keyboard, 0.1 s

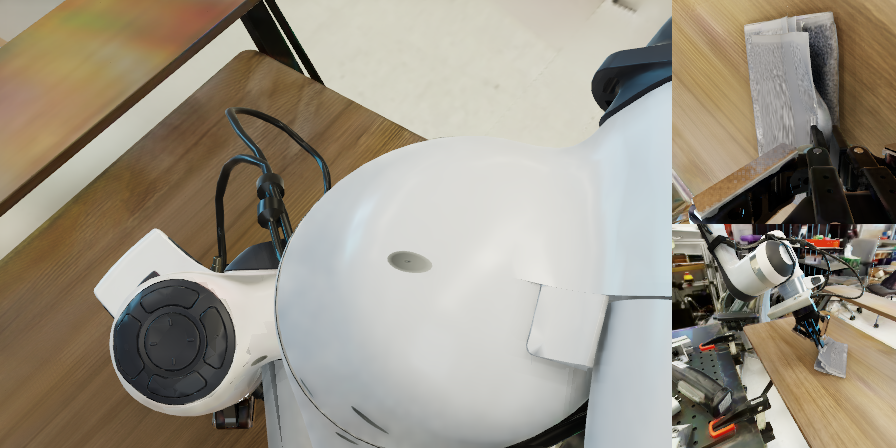R -83 792 488, 2 85 53, 2 53 -85, 9. Camera 831, 0 79 62, 100 0 0

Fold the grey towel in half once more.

> f1 s1 x9
